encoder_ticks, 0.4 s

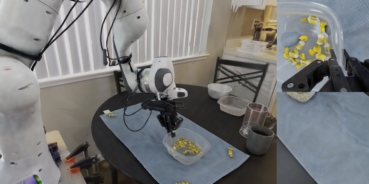R joints 7 30 -8 -128 -25 158 16, 541 -34 63, 3 -24 -97, -15 96 -24, 16. Camera 25 -525 572, 52 76 -40, 83 -56 0
2132,2389,1955,594,1762,3842,2227,16

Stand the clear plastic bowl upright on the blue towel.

2138,2412,1944,622,1761,3839,2220,0
